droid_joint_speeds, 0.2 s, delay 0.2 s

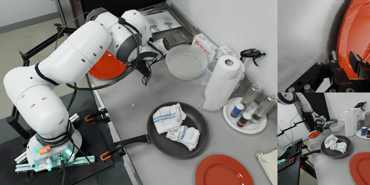R joints 15 68 14 -84 35 129 -49, 479 405 45, -46 51 -73, -51 52 68, 25. Camera 105 -470 1064, 27 52 -81, 89 -46 0

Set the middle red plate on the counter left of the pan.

[0.02, 0.05, 0.01, 0.03, 0.00, 0.00, 0.00, 0.70]
